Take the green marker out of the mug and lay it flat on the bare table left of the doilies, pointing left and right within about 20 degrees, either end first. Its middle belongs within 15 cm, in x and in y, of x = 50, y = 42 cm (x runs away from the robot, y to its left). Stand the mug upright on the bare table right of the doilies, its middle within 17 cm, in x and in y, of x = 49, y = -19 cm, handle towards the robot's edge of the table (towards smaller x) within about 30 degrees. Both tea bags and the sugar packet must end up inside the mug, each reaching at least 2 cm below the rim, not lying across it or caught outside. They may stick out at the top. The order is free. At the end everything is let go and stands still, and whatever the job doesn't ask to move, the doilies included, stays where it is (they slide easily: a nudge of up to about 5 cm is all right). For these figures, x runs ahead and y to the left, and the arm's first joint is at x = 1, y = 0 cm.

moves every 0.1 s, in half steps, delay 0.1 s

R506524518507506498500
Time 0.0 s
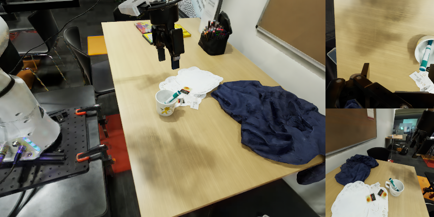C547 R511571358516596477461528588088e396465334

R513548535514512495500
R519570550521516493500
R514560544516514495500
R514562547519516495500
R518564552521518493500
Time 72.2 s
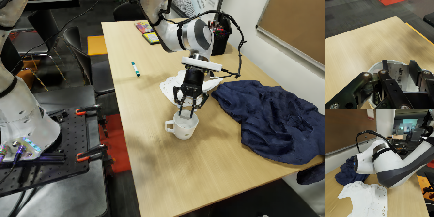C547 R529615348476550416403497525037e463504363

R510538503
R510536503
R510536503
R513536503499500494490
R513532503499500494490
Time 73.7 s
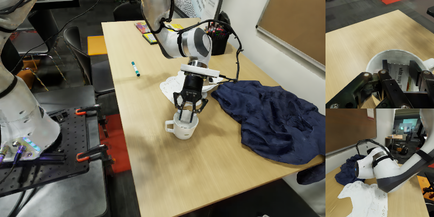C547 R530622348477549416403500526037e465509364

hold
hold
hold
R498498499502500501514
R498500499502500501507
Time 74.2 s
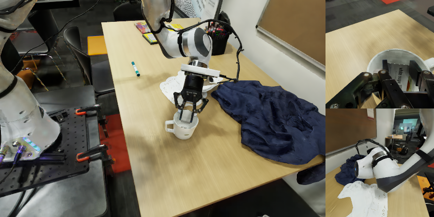C547 R531622348478550416403500526037e465509364

R498500499500500503507
hold
hold
hold
hold
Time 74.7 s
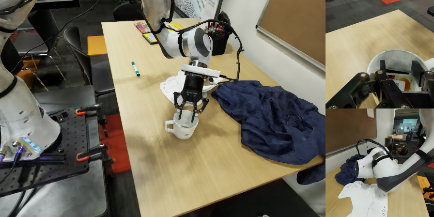C547 R531622348477550416403500526044e465509364

hold
hold
hold
R499478507514500495500
R500458513528500494500
R501438518541500489500
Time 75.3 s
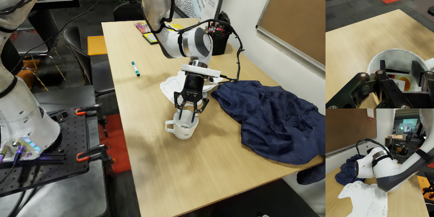C547 R531622349478551417403499525044e465507363

R494420518547502488500
R484412518550502488540
R477412520550502488540
R473420522547502488540
R471428521546500490531
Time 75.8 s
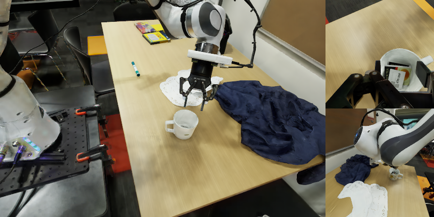C547 R536609353482573434403500525062e457493354

R471442518540500491521
R472452516535500491512
R473468512525500494500
R474480510518502496500
R475492509512502497500
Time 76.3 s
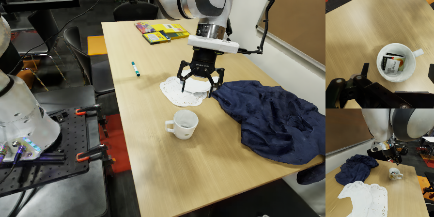C547 R535598355487586450403500525088e447482347

R477500507508502499500
R478502506507500501500
R481502505506502499500
R482500504506502499500
R484500505506502499500
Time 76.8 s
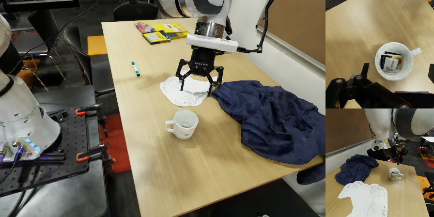C547 R534597356487587452403500525088e445480346

R485498503
R489498501
R494498501
hold
hold
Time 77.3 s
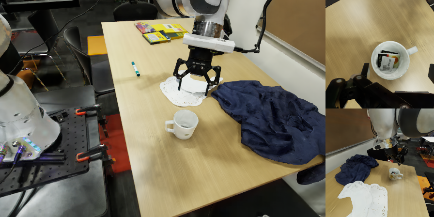C547 R532597356487588454403499526088e444479346

hold
hold
hold
hold
hold
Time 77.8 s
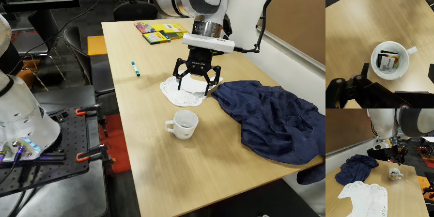C547 R532597356487588454403499526088e443479346

hold
hold
hold
hold
hold
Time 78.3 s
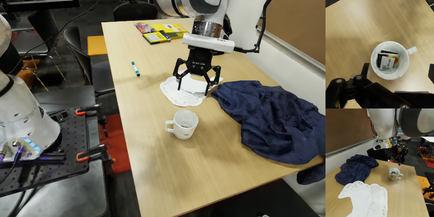C547 R532597356487588454403499526088e443479346

hold
hold
hold
hold
hold
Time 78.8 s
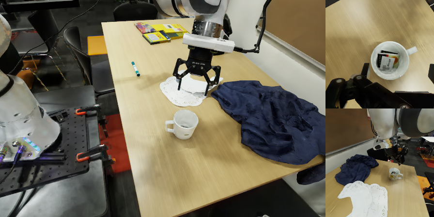C547 R532597356487588454403499526088e443479346

done
